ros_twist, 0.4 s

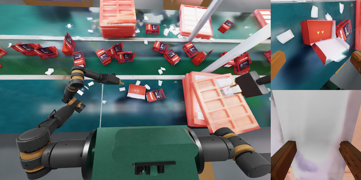R 311 -685 210, 0 0 -100, -98 -19 0, 45. L 374 129 180, 4 -63 -77, -24 -76 61, 72. Camera 108 45 857, 30 -5 -95, -2 -100 5

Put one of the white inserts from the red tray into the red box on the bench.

right_twist: {linear: {x: 0.002, y: 0.000, z: 0.018}, angular: {x: 0.00, y: 0.00, z: 0.00}}
right_gripper: {position: 0.000}
left_twist: {linear: {x: 0.000, y: 0.000, z: 0.000}, angular: {x: 0.00, y: 0.00, z: 0.00}}
left_gripper: {position: 0.072}
